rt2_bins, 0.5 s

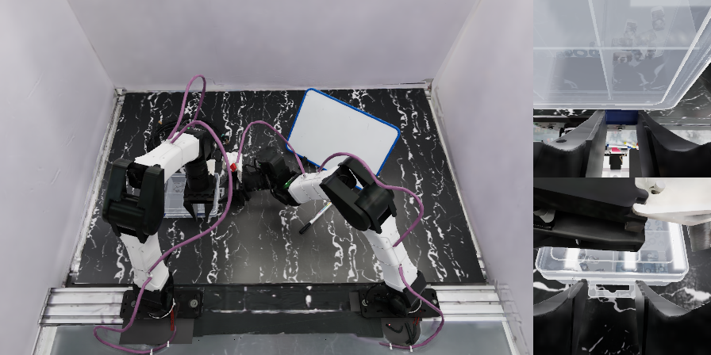R 308 165 43, -1 97 -25, 100 1 -1, 42. L 233 217 52, -24 1 -97, 0 -100 -1, 26. Camera -182 29 957, 51 0 -86, 0 -100 -1

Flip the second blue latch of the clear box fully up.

0 128 128 128 128 128 128 168 129 128 127 128 127 127 110
